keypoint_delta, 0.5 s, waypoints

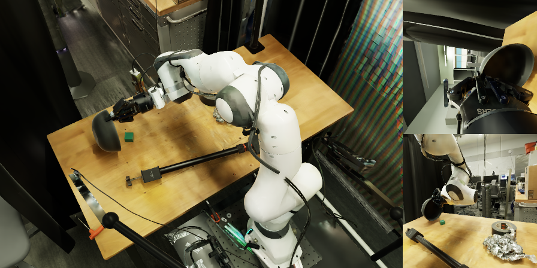R -334 1020 751, -87 7 -48, 4 100 9, 4. Camera 1210, 0 83 56, 100 0 0

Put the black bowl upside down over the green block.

R477541502494479515491470510
